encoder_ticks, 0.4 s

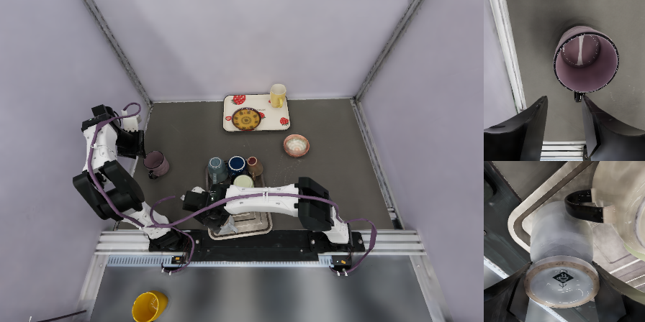R joints 81 122 103 -58 7 22, 70 121 79, 12 19 -97, 85 -53 0, 63. L joints 28 96 85 -60 10 27, 315 463 150, 34 0 -94, 0 -100 0, 39. Camera -108 18 852, 48 3 -88, 0 -100 -4
2965,3437,3218,1386,2124,2301,63,2372,3144,3012,1366,2167,2352,39

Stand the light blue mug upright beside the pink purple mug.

2967,3436,3384,1198,2127,2304,21,2372,3144,3011,1366,2167,2352,40
